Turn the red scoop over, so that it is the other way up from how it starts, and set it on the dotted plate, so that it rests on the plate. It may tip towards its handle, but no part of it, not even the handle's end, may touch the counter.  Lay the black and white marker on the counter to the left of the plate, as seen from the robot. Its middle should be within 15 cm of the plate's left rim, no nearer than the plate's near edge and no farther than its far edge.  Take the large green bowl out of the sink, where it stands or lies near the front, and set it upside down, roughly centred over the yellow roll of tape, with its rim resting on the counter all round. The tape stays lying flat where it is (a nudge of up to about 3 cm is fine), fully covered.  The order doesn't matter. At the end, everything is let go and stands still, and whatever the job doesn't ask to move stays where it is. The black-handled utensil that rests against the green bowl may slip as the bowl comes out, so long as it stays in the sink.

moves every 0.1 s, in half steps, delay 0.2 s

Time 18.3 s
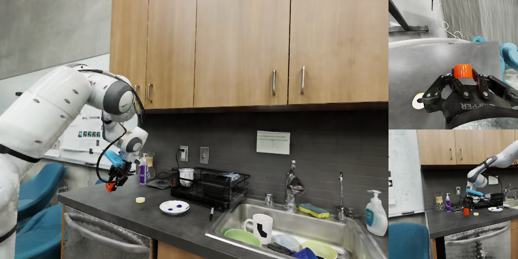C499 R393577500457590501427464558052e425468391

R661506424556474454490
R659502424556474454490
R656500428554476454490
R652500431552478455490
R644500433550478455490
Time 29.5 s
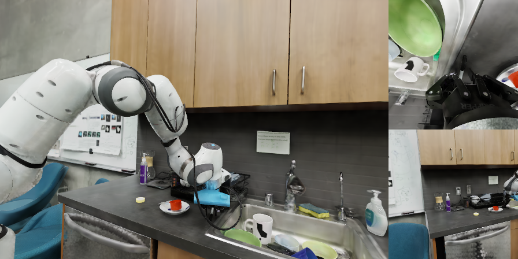C499 R521592465507591540401500517035e452474365

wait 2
R498500502500500500466
R498500502500500500466
R498500502500500500469
R498500502500500500479
R498500502500500500488
R500500502500500500489
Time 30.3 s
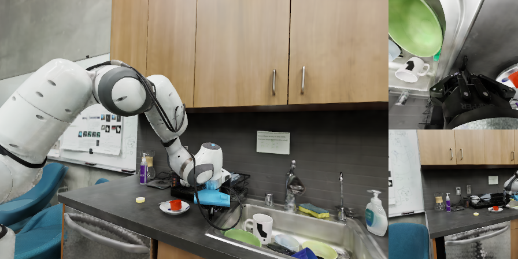C499 R521592465507591540401500517012e452473365

R500500502500500500489
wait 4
R498498496
R497498490
R488490481
R481482474
R455460472
R433440476502504500490
R404418489
R383406500502508500490
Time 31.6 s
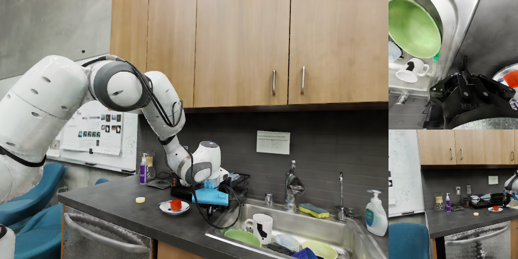C499 R517589462506592539401500516012e447469364

R366410507502508498490
R356420510500510498490
R352446511500512496490
R353466513500514496490
R351484517500514496490
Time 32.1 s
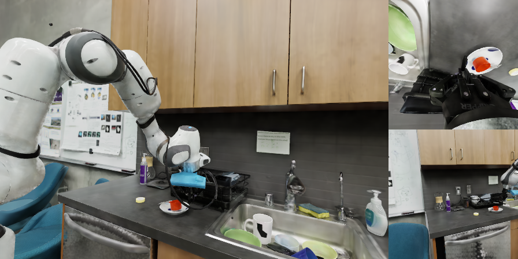C499 R496575467506591540402498519012e432458363

R348492523500514496490
R350496527502514496490
R354496529502514496490
R376510524504512496490
R398522520504512496490
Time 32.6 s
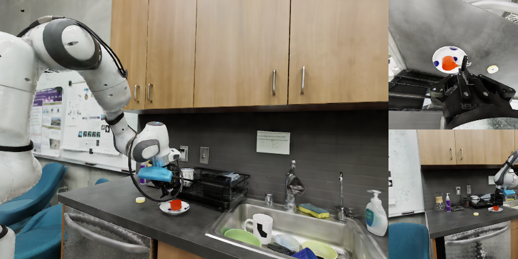C499 R462573473509592538404499527012e413451365

R439548510504510498490
R472568505504508500490
R496580504504504502490
R505588508505502506490
R503576514505500506490
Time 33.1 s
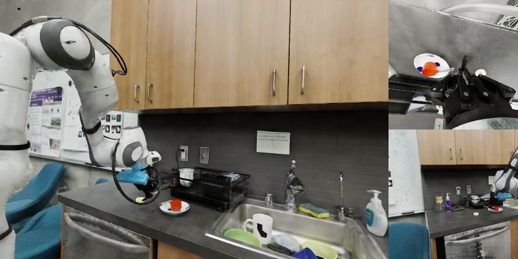C499 R449579473515592537405503532012e409451367

R500560518505500506490
R498540524
R499524528
R501514526
R500510524
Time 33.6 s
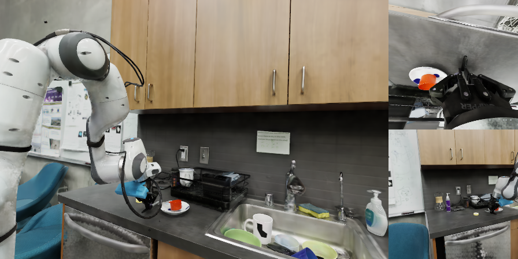C499 R450590471515592537406501534012e416454373

R502510522
R500510522
R500510522
R500510518
R501508514
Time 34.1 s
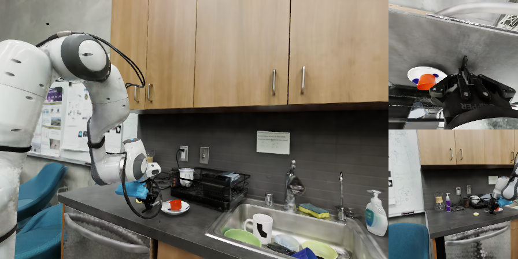C499 R449590473515591538406501534012e417455374

R501506508
R502502504
hold
R500496498
R500496496
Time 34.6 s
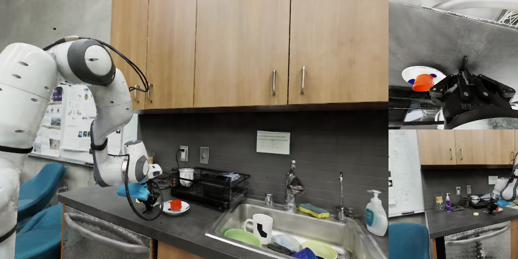C499 R450592475513591539406500533012e419456376

R500496496
R500496496
R500496496
R500496496
R500496496
R500496496
R500496496
R500496496
R498498496
R498500496
R497500494
R498500496
hold
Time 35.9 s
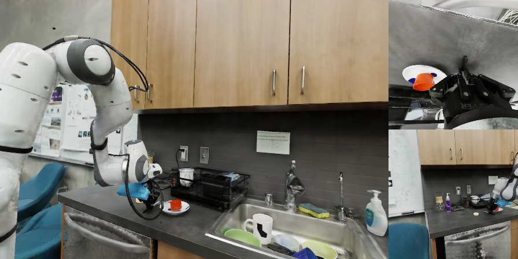C499 R450591475514591539406500533012e419456376

hold
hold
hold
R500502500498500500520
R500502500498500500520
R500502500498500500519
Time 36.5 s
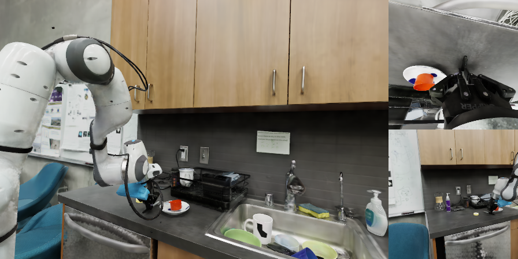C499 R450591475514591539406500533012e418456376

R502502500498500500510
hold
R504502498
R504500500
hold
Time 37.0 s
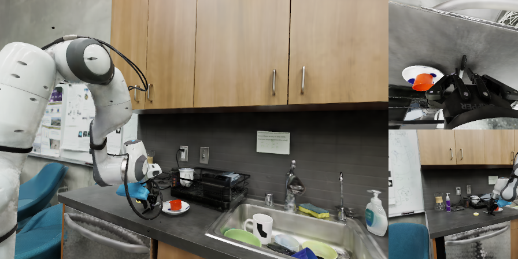C499 R449591474513591538406500533031e418456376

hold
hold
hold
hold
R500494502
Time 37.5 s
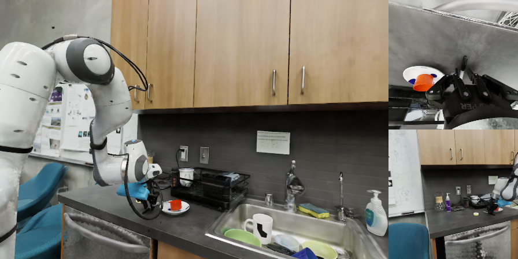C499 R449591474513592538406500533031e419456375

R500488502
R504474498
R510462495
R528450479500502500500
R543444466500502502500
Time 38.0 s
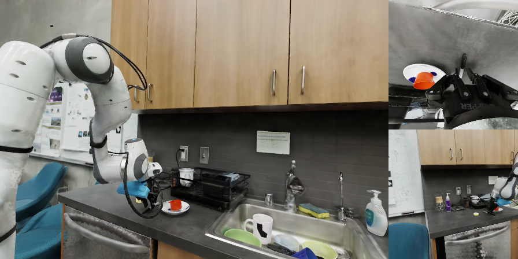C499 R450589475513592538406500533031e418455374

R565448445500502502500
R581454430500502502500
R600464418500504502500
R612468412500506502500
R628478415501510506500
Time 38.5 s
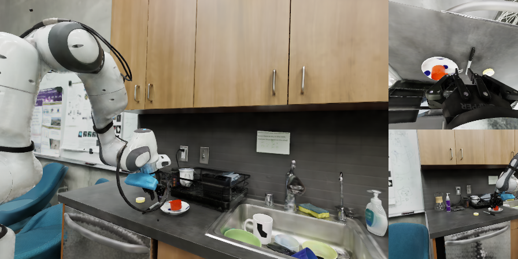C499 R462578468510592539407495535031e416451364

R639486420501512508500
R646496433503514512500
R649506443508516517500
R654518450510516521500
R660530452510516523500
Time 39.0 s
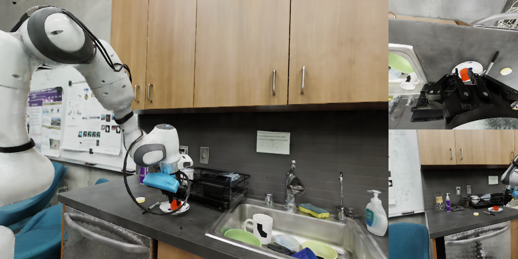C499 R483576452509593537410492542031e417451358

R660538456510516523500
R659544460510516523500
R659548462510514521500
R661552462508512517500
R667558459505510514500
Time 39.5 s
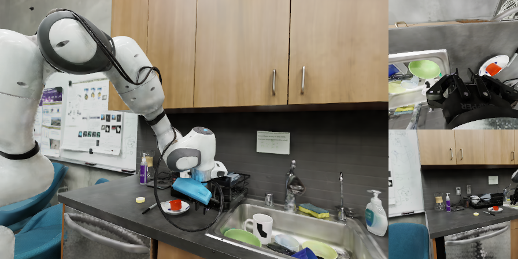C499 R511579439502592540417479551031e435458350

R669564459503508512500
R671570457503506510500
R673574457501506508500
R659574460501504506500
R647574463499504506500
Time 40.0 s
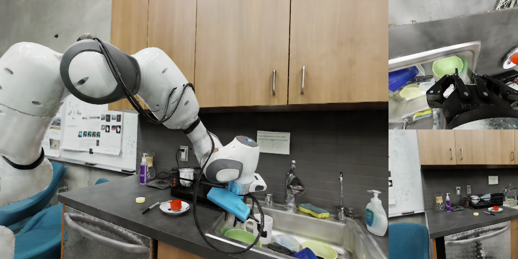C499 R542585428496590544423470556031e454473345

R614566475498504504500
R591558481
R559548490
R540542494492500499500
R525536493492500499500
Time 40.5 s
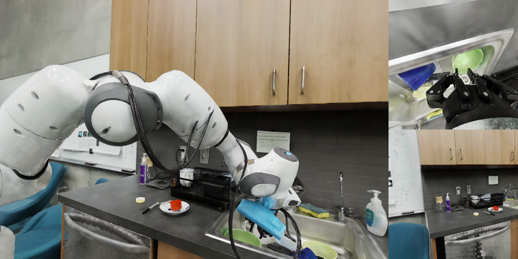C499 R560590423494588547425465556031e464486344

R519534492490500499500
R517536488490500499500
R517536486490502499500
R513534491492502499500
R510524495
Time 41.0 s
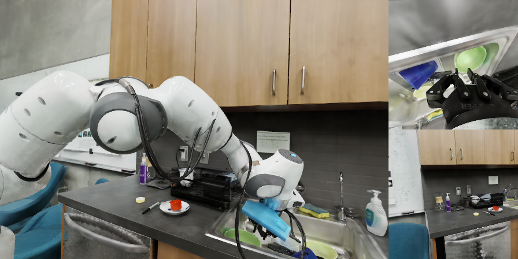C499 R561591423494589546424466556031e466489345

R506510499
R504500500
R502494500
R500494500
hold
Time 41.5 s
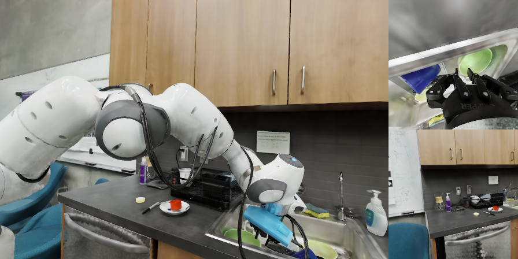C499 R563596423494590543424468557031e467492347

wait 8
R496498498
R496500498
hold
hold
hold
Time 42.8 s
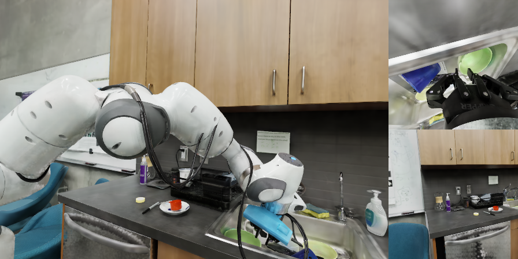C499 R563595423495590543424468557031e467491347

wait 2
R500508498
R500514502498502500500
R499532510
R500550516494504499500
R502562522494504499500
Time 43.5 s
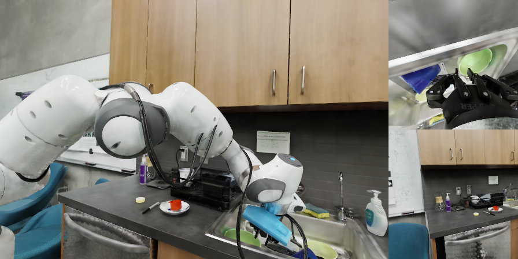C499 R562596423495590543425468558031e467491347

R505570530
R507566531
R509562527
R514546521
R518534516
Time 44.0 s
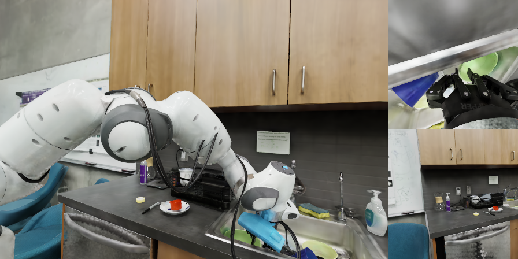C499 R560605426495591540426470560031e468494350

R519524512
R521518512
R519516510
R519516510
R517516510
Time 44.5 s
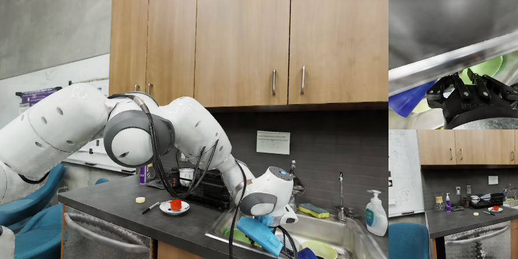C499 R560607427495591541426470560031e469496350

R517516510
R517514510
R515508509
R510502503
R506498499
R502496498
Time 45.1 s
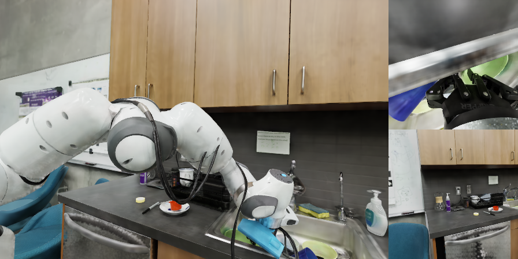C499 R562610428496591541426470560031e470499352

R498496496
R494496497
R492498497
R492498499
R494498499
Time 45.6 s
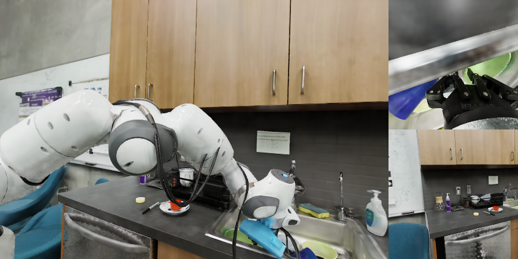C499 R563610428497591541426470560031e470499352

R496496498
R496496498
R498496498
R498496498
R498496498
R498496498
R498496498
R498496498
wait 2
R496502498
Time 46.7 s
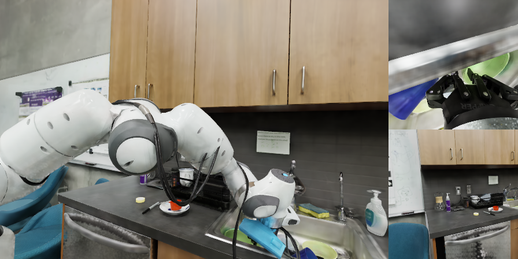C499 R563609428496591540426470560031e470499352

R496502498
R496502498
hold
hold
hold
hold
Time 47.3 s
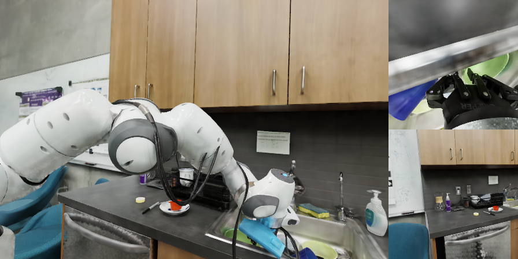C499 R562610428496591540426470560031e470499352

hold
hold
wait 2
R502500502502500500469
R502500502502500500469
R502500502502500500472
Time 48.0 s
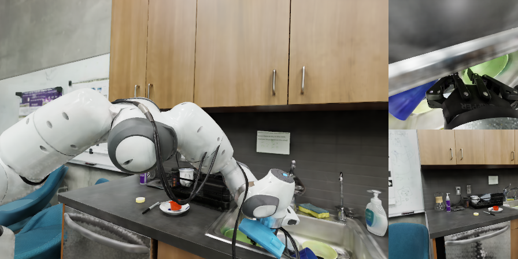C499 R562609428495591540426470560030e470499352

R502500504502500500482
R502500504502500500492
R500504502500500500494
R500504502500500500494
R500504502500500500494
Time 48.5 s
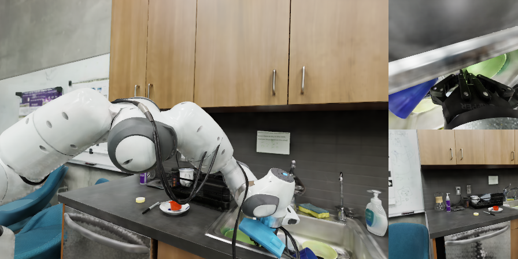C499 R562609428496591540426470560007e470498352

R500504502
R500504502
R500504502
R500504502
R504498500
R506494499
R512470497
R519448492
R519406486
R512372481
R491342475
R469326471
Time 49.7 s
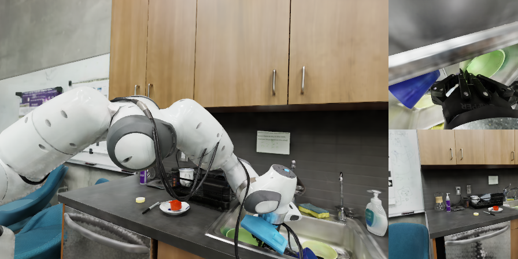C499 R564604427497591540426471560006e469496351

R448338467
R430356463
R432394467
R439424472
R454456480
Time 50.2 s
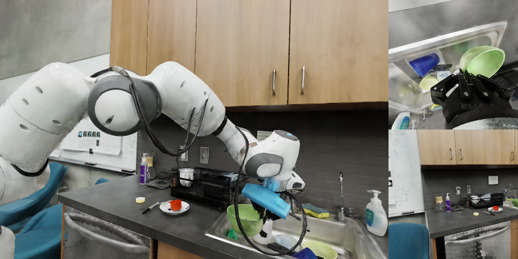C499 R562575422498591541426471560006e460481348

R467476489
R475486494
R484486498
R488484497
R490482499
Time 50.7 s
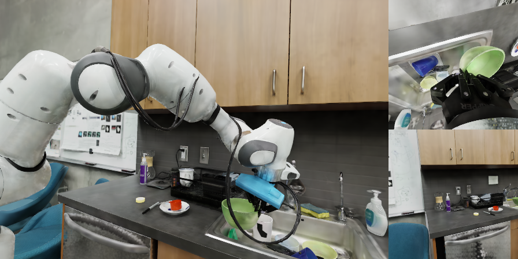C499 R557572420497592540426471561006e456474347

R490482499
R492486499
R494492499
R496498498
hold
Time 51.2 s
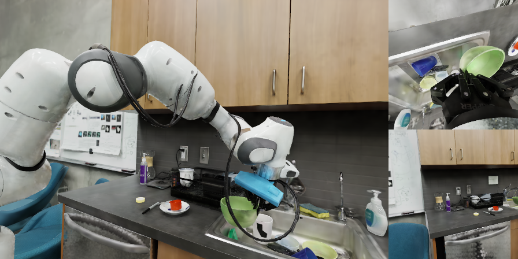C499 R556569420496591540426470560006e455473346

hold
hold
hold
R504500502
R504500502
